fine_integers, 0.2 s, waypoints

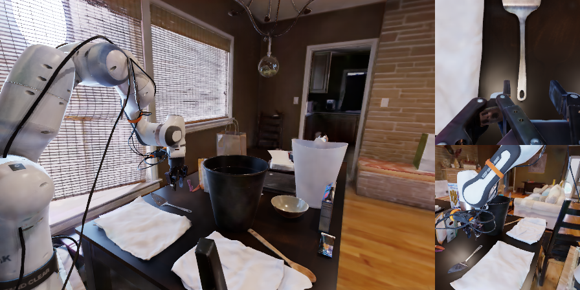R 566 209 116, 0 1 -100, 97 25 0, 49. Camera 7 -598 541, 70 68 -22, 70 -72 1
56608,20889,11592,-19253,-24769,-111,4939

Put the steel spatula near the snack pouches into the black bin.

56584,21031,7014,-18945,-25014,-5,4880
